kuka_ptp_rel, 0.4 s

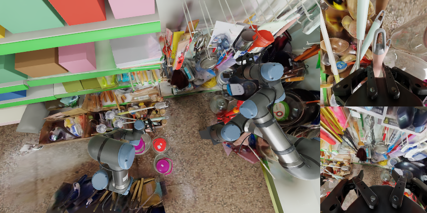R joints -72 -55 -113 -77 81 16, 376 -541 817, 44 -2 -90, -2 -100 1, 88. L joints -124 -126 -133 -11 90 54, 270 136 276, -1 1 -100, -100 -2 1, 26. Camera 144 12 1637, 20 -7 -98, -32 -95 0

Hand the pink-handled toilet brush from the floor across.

R: PTP_REL {A1 0.11, A2 0.66, A3 -0.47, A4 0.89, A5 1.02, A6 -0.70}
L: PTP_REL {A1 11.22, A2 15.80, A3 -10.76, A4 1.12, A5 -12.66, A6 8.74}
L: GRIP(0.3)
